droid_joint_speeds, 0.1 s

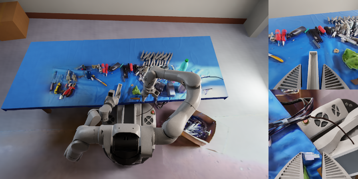R joints 21 -41 -120 -109 -72 64 12, 425 -137 23, 2 5 -100, -85 53 0, 48. L joints 106 27 10 -155 -57 63 49, 451 113 82, 80 -15 -58, -19 -98 -1, 50. Camera -177 -26 1279, 48 -1 -88, 2 -100 2

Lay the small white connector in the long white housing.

[0.01, 0.00, -0.01, 0.00, 0.00, 0.00, -0.02, 0.77, 0.25, 0.04, -0.32, -0.10, -0.10, -0.16, -0.17, 0.57]
